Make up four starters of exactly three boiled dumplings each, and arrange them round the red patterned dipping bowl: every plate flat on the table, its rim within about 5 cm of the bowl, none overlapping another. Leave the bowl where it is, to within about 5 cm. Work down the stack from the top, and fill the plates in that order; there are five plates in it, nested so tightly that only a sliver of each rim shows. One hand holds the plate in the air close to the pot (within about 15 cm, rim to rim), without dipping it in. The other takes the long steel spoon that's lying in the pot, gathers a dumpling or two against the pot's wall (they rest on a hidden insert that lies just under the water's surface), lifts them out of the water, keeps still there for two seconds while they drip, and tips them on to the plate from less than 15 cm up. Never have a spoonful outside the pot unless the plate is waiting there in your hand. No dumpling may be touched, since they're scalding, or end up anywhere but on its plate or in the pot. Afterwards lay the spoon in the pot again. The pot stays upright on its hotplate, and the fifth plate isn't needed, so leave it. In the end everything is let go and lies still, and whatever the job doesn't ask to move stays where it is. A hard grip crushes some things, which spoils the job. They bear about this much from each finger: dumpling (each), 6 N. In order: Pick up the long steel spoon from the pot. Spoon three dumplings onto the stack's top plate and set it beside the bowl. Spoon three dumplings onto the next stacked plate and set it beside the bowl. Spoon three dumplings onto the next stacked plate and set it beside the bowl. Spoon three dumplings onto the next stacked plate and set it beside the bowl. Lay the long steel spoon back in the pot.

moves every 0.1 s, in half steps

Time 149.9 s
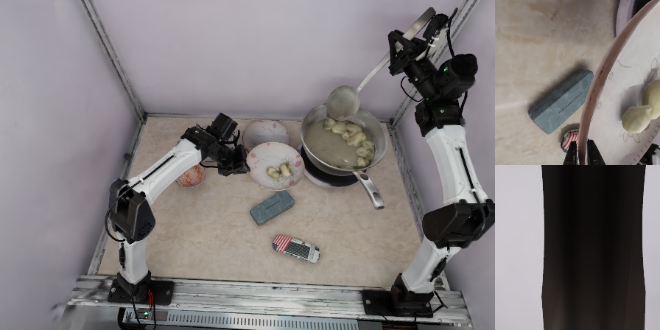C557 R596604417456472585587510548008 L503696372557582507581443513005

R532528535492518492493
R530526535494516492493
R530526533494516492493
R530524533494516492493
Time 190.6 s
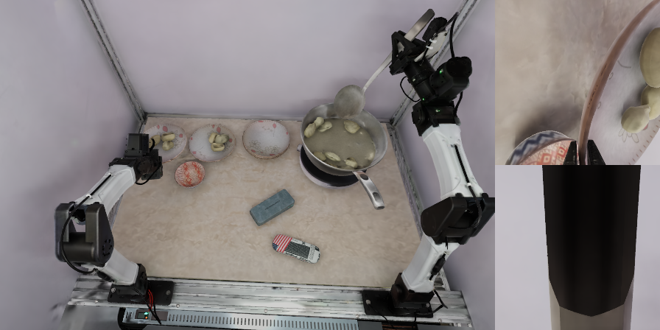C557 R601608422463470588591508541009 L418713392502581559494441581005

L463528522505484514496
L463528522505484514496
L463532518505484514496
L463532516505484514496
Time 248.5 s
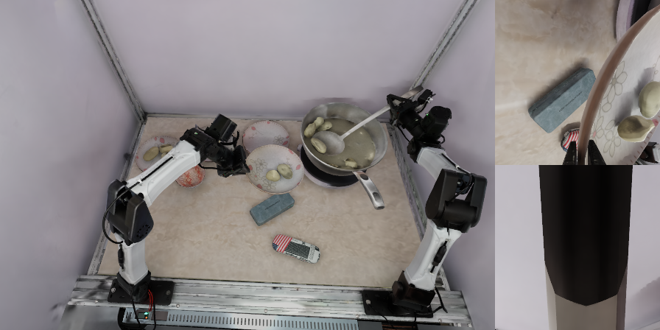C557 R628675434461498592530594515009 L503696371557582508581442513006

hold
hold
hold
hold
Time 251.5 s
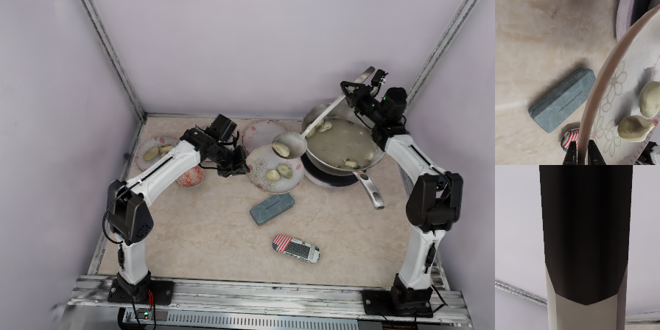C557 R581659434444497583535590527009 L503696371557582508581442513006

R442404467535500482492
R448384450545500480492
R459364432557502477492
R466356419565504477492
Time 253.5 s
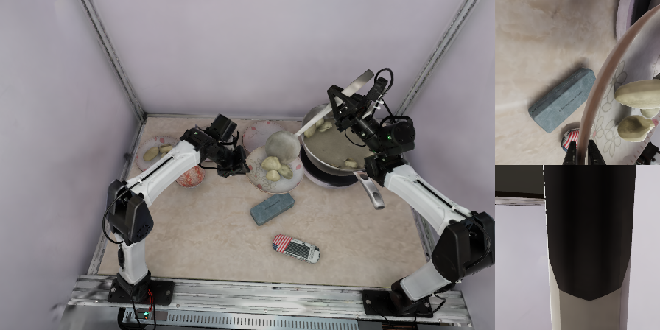C557 R555620383430454555555515582009 L503696371557582508581442513006

R469472427541506486492
R480458457534506488492
R491448486526506491492
R511448522514510491492
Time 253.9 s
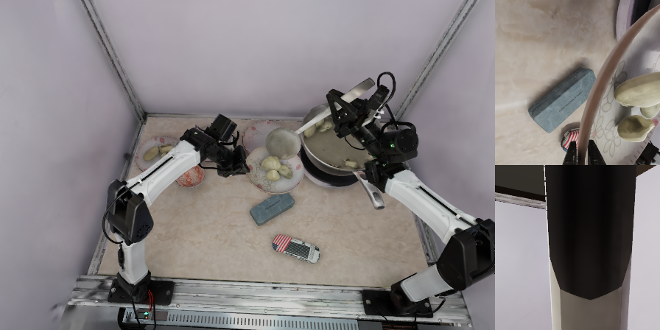C557 R552615376429450549555502583009 L503696371557582508581442513006

R528442547506514494492
R535460562498516494492
R546492584488520493492
R546518594480522491492
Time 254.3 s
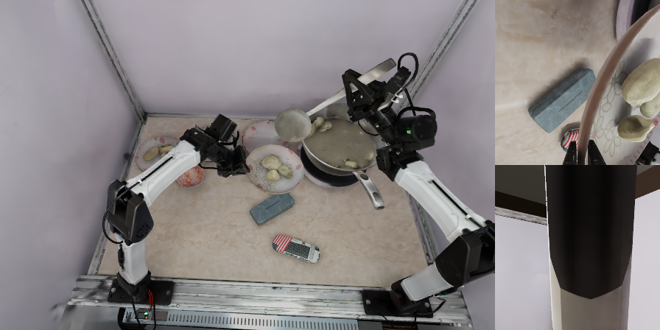C557 R560604380432447551561498579009 L503696371557582508581442513006

R546526594477522489492
R552524594480524491492
R558516589482526491492
R558516587484526491492
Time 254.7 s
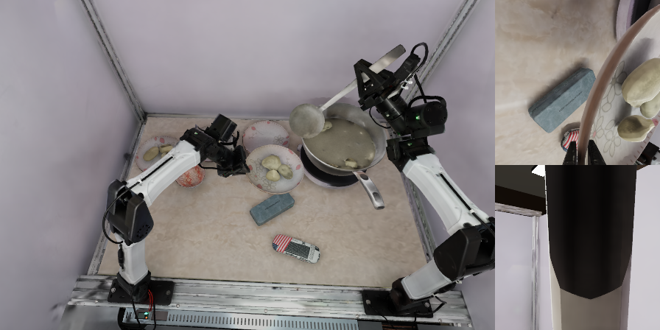C557 R570605390437453562569503573009 L503696371557582508581442513006

R562516591482528491492
R564518593482528491492
R564520593482530491492
R568522595482530493492
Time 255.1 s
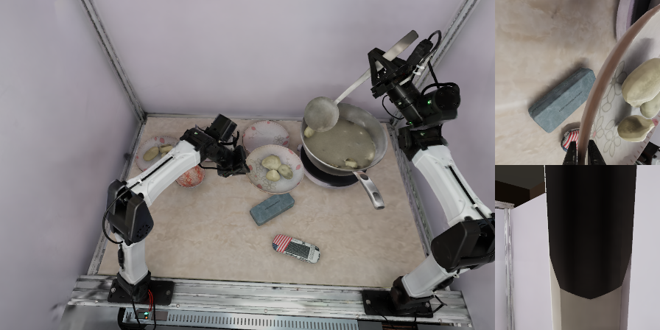C557 R580604399442459570576505565009 L503696371557582508581442513006

R570524595482532493492
R572522595482532493492
R570522591484532493492
R564522583484528493492
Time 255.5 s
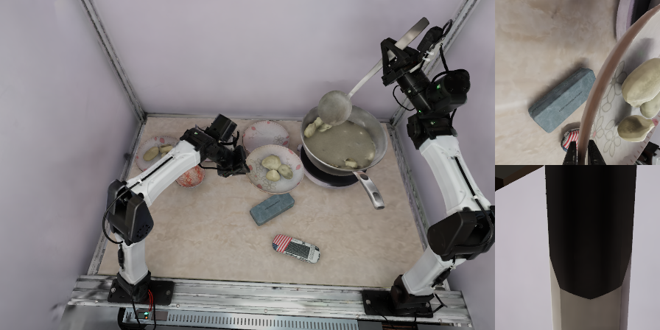C557 R590604409451464579583508555009 L503696371557582508581442513006

R553524574486526493492
R545526564488522493492
R537524556490520492492
R528522547492516492492
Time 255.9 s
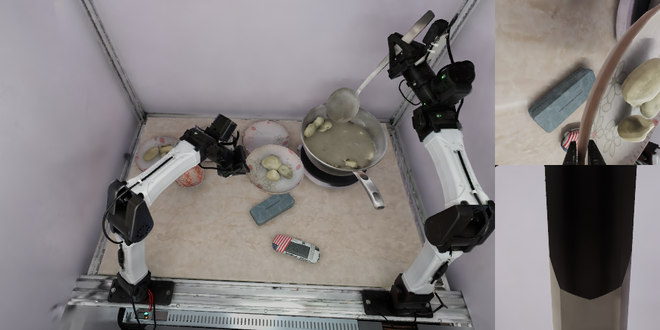C557 R596604415456468584587509549009 L503696371557582508581442513006

R526520543492516494492
R524518539494514494492
R524516539494514494492
R524516539496514494492
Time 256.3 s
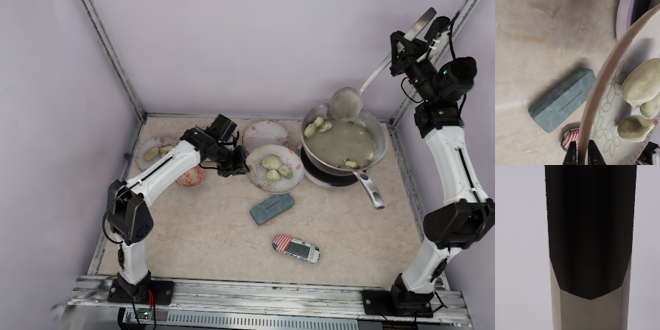C557 R598605418458470586588510547009 L503696371557582508581442513006

R524516539496514494492
R522518535496512494492
R517518531496512494492
R513516527498510494492
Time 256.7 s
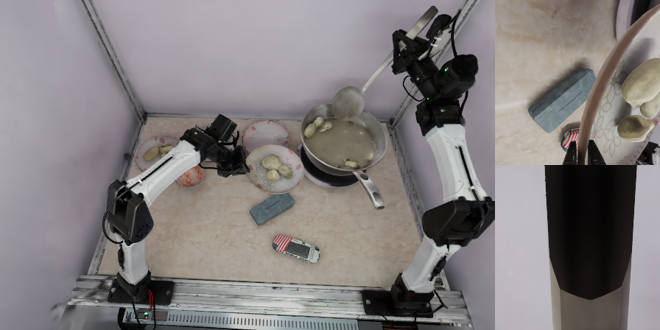C557 R600605419460472587589510545009 L503696371557582508581442513006

R509514524498510494492
R509512522500508494492
R509512522500508494492
R509512522500508494492
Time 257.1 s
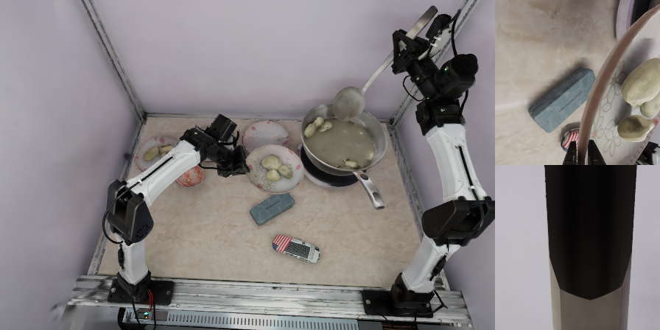C557 R600605420460472587589510544009 L503696371557582508581442513006

R507512520500508496492
R505512516498506496492
R502506508
hold
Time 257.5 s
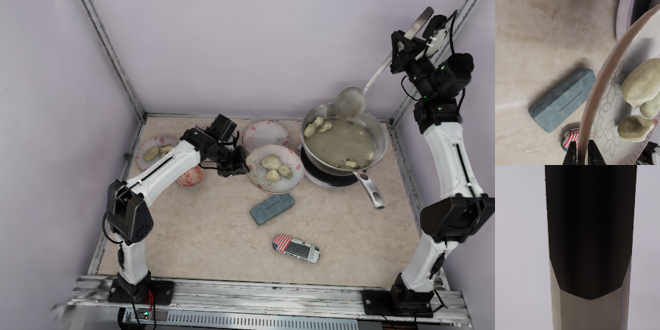C557 R601608423463474589591508540009 L503696371557582508581442513006

R498494496
R498494494
R498494496
R498494494
R498494494
R498494496
R498496496
R498494496
R498494496
R498494496 L490502492500498500495
R498496496 L479504485502496500495
R498496496 L456512468502488500495
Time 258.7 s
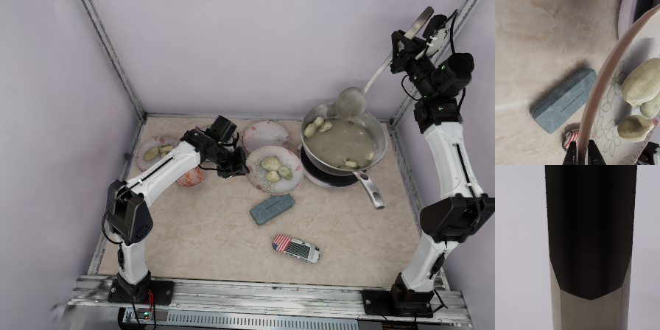C557 R601608423463474589591508540009 L502698370557582507581443514006

R498496496 L436510451502482498495
R498496496 L440496461506480498495
R498496496 L439488471510478496495
R498496496 L441490479514476493495
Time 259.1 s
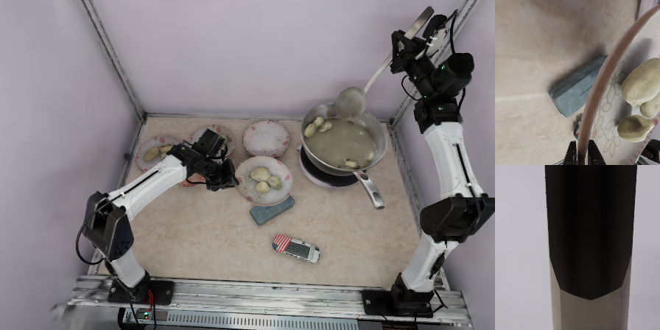C557 R601608423463474589591508540009 L493700361556582509580443520006

R498496496 L433506473512474495495
R498496496 L424516463508472498495
R498496496 L424516465508472498495
R498496496 L429514471508472498495
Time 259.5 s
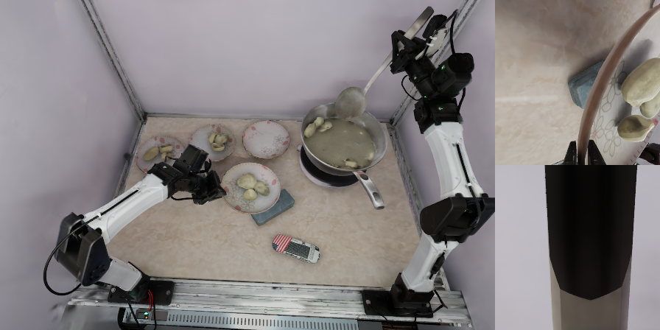C557 R601608423463474589591508540009 L481703353556581516576442527006

R498496496 L429514471508472498495
R500496498 L427516471510470498495
R500496498 L429520469508472500495
R500496498 L426522467508470500495
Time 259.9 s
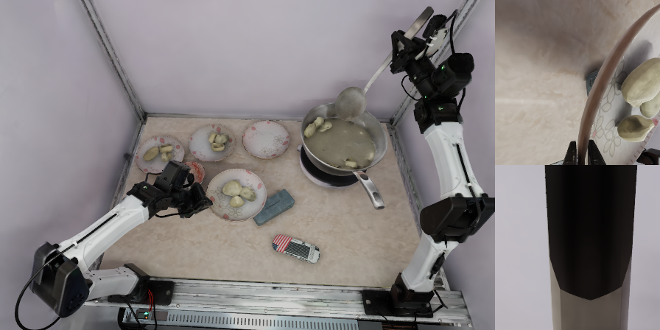C557 R601608423463474589591508541009 L471705345556580524572439534006

R500496498 L425524469506470502495
R500496498 L427528469506472502495
L431534473504472502495
L439540477502476504495
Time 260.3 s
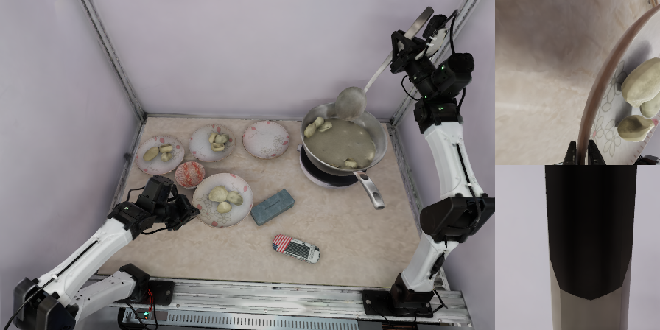C557 R601608423462474589591508541009 L461706338555577533566436539006

L447546480498478504495
L459540490498484506495
L470542495498486506495
L478542501498490506495
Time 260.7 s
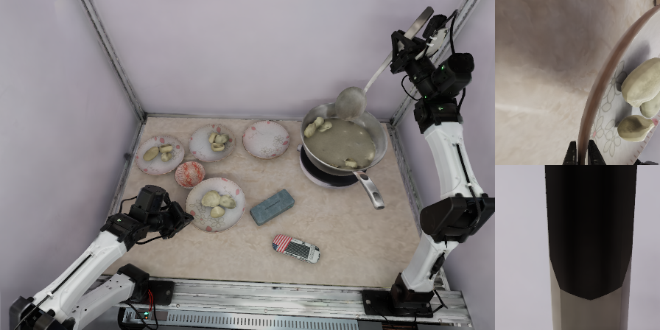C557 R601608423462474589591508541009 L456711335553577535564436543006

L482544503498490506495
L484538509500490506495
L487528513504492504495
L489518517506492504495
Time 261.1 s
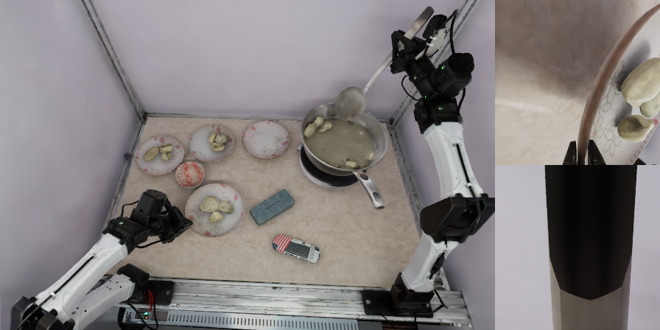C557 R601608423462474589591508541009 L455715333552579534564438546006

L491520518506492504495
L493522518506494504495
L493526516506494504495
L491524514504494504495
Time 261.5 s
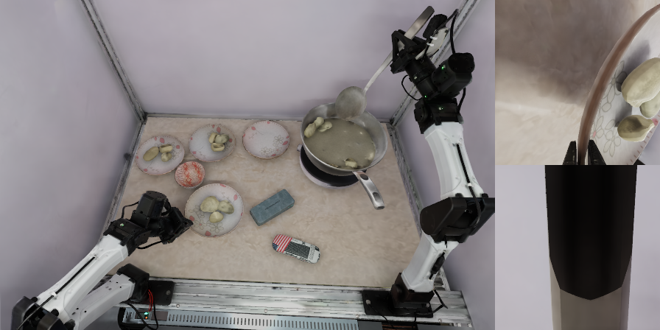C557 R601607423462474589591508541009 L455717334552578535564438545006

L491518514504494504495
L493512516504494504495
L493510516504494504495
L493510514504494504495
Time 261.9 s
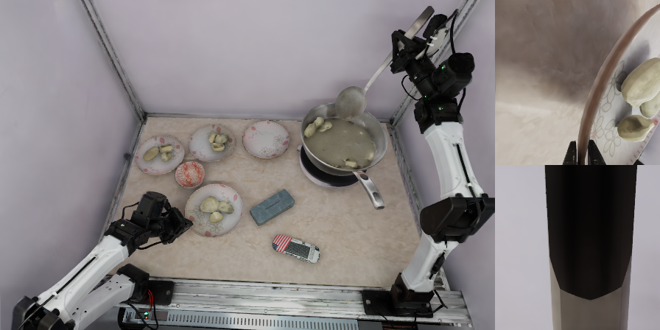C557 R601607423462474589591508541009 L455717334552578535564437545006

L493512514504494504495
L493512512504494504495
L494510510502494504495
L496506506
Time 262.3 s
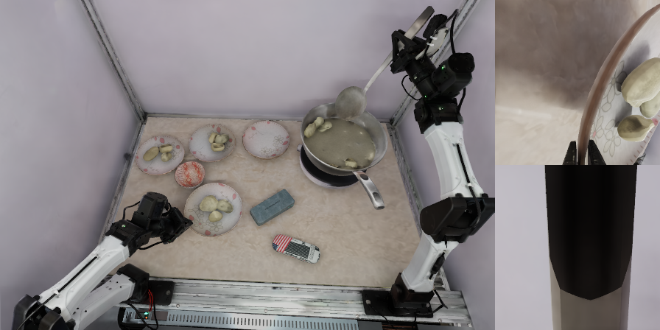C557 R601607423462474589591508541009 L454719335550578537564438545006

L498500504
hold
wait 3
L502506500
L502512500502502498495
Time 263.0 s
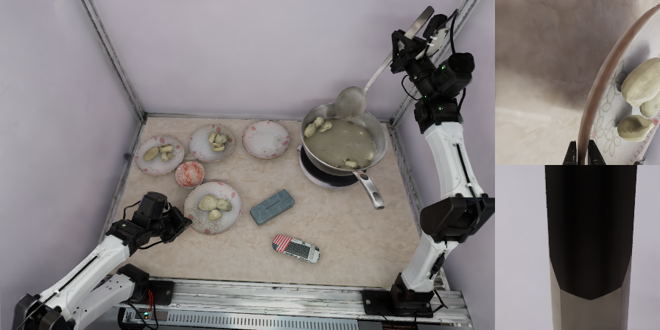C557 R601607423462474589591508541009 L454719336549578538563438546006

L504532504
L504548504504502498495
L506540504
L506534504
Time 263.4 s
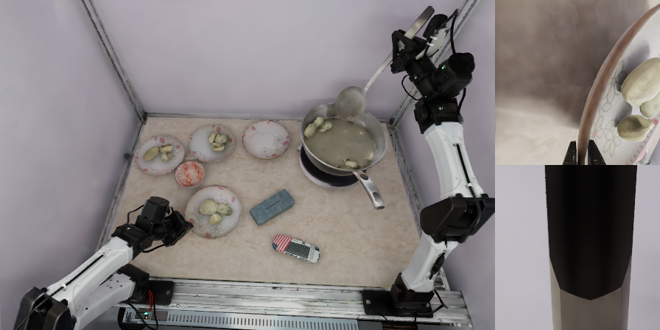C557 R601607423462474589591508541009 L453727335549579537564439547006

L506522508506502496495
L506520510508502496495
L504520506
L504518500
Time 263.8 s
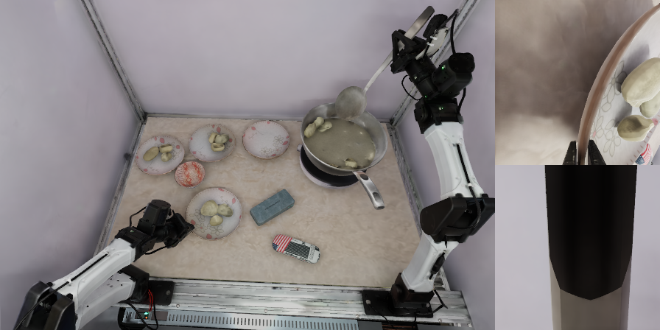C557 R601607423462474589591508541009 L453730335549578539563437546006

L504514500502502498495
L504514500
L504516498498502500495
L502512498
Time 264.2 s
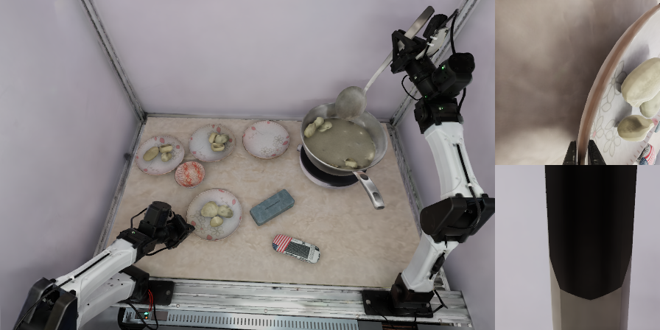C557 R601607423462474589591508541009 L453733335549578539563437546006

L502512496
L502510496
L502508496
L502506498
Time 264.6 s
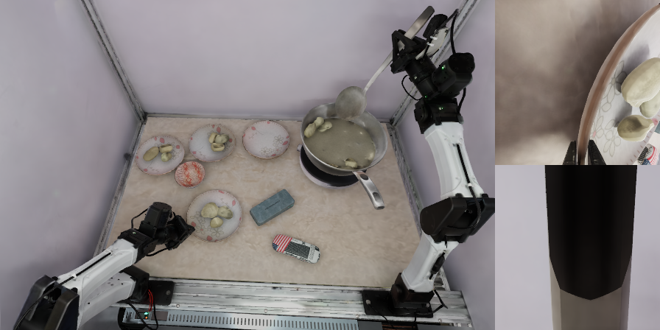C557 R601607423462474589591508541009 L453734335549578538563438546006

L502504498
hold
hold
L502504498
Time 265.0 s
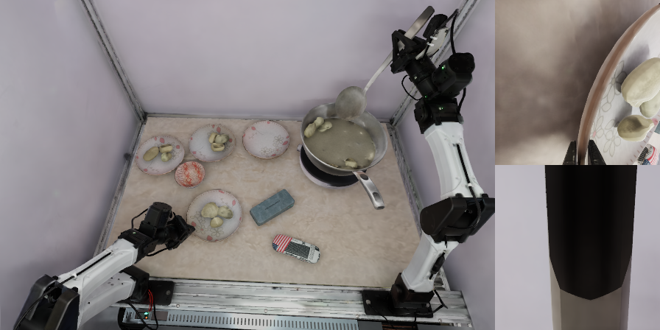C557 R601607423462474589591508541009 L453734335549578539563437546006

L502502496
L502502498
hold
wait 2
L500500498500500500522
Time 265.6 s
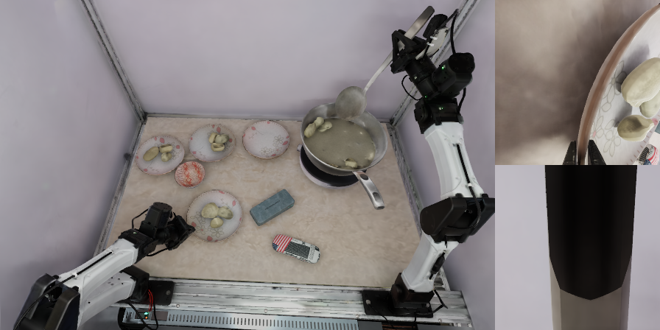C557 R601607423462474589591508541009 L453734335549578538563437546007

L500500498498500500522
L500502498498500500519
L493510488492500504500
L491512486490500504500
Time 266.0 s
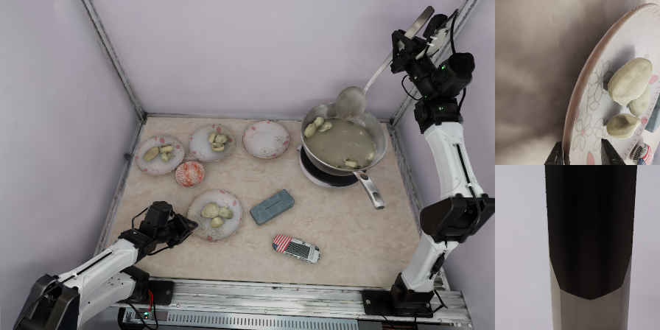C557 R601607423462474589591508541009 L455733337551576541562435543026

L491512486490500506500
L491512486492500506500
L491512488492500504500
L491508488492498504500
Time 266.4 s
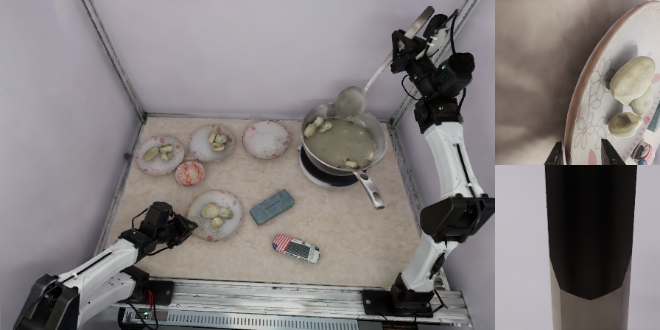C557 R601607423462474589591508541009 L454733336551576539562436544026

L490502490494498504500
L490490490
L488478493
L485468489
